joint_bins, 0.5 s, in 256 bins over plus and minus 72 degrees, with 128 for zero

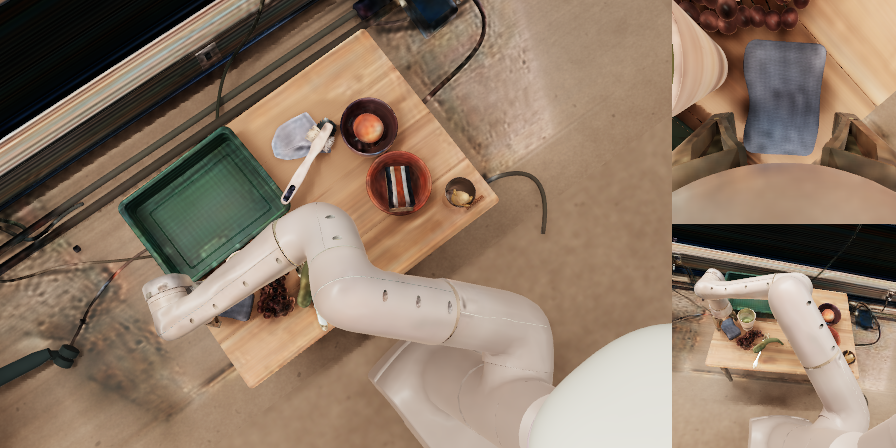R joints 43 62 38 59 -30 82 -144, 543 352 35, -15 -14 -98, -67 74 0, 111. Camera 398 120 1348, 9 -8 -99, -63 -78 1

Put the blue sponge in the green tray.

128 129 128 129 127 126 128 89
